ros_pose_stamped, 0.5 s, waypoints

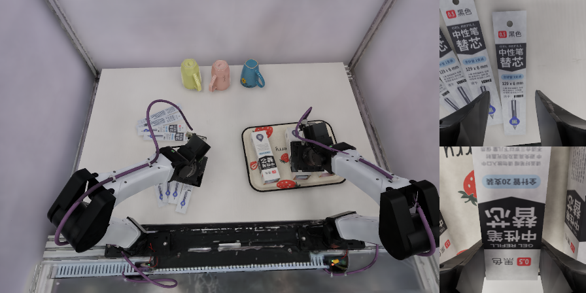R 240 -247 40, 41 3 -91, 0 -100 -4, 55. L 208 147 46, 35 -3 -93, -28 -96 -7, 50. Camera -115 39 907, 46 0 -89, -3 -100 -1
right_pose: {position: {x: 0.2400, y: -0.2469, z: 0.0405}, orientation: {x: -0.977, y: 0.005, z: -0.212, w: 0.017}}
right_gripper: {position: 0.0546}
left_pose: {position: {x: 0.2084, y: 0.1466, z: 0.0456}, orientation: {x: -0.973, y: 0.146, z: -0.181, w: 0.009}}
left_gripper: {position: 0.0497}

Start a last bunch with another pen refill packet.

right_pose: {position: {x: 0.2474, y: -0.2423, z: 0.0350}, orientation: {x: -0.969, y: -0.008, z: -0.247, w: 0.002}}
right_gripper: {position: 0.0439}
left_pose: {position: {x: 0.2044, y: 0.1514, z: 0.0377}, orientation: {x: -0.975, y: 0.144, z: -0.170, w: 0.022}}
